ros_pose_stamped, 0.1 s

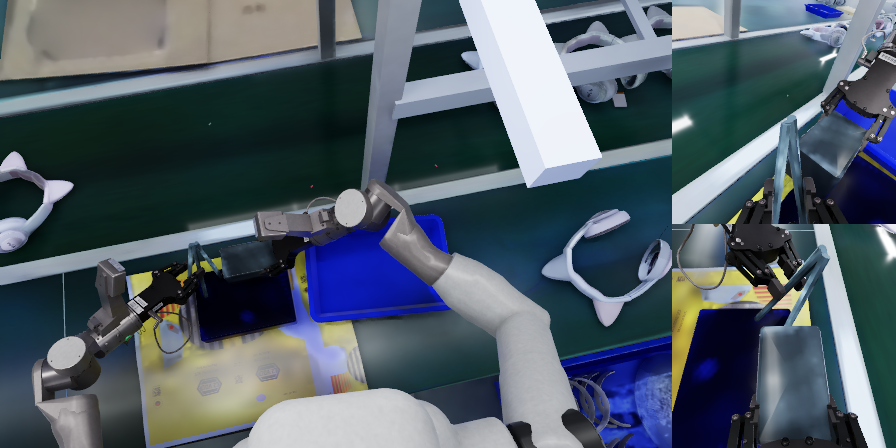R 407 79 94, 0 77 -64, 100 0 0, 56. L 404 217 110, 55 -77 -31, -74 -62 24, 27. Camera 107 -9 1072, 32 -7 -94, -20 -98 0
right_pose: {position: {x: 0.4069, y: 0.0787, z: 0.0940}, orientation: {x: -0.642, y: -0.640, z: -0.300, w: 0.299}}
right_gripper: {position: 0.0557}
left_pose: {position: {x: 0.4041, y: 0.2174, z: 0.1099}, orientation: {x: 0.762, y: -0.278, z: 0.482, w: 0.333}}
left_gripper: {position: 0.0274}

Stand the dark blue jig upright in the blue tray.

right_pose: {position: {x: 0.4049, y: 0.0787, z: 0.1089}, orientation: {x: -0.643, y: -0.639, z: -0.300, w: 0.298}}
right_gripper: {position: 0.0144}
left_pose: {position: {x: 0.4039, y: 0.2177, z: 0.1277}, orientation: {x: 0.759, y: -0.282, z: 0.483, w: 0.333}}
left_gripper: {position: 0.0000}
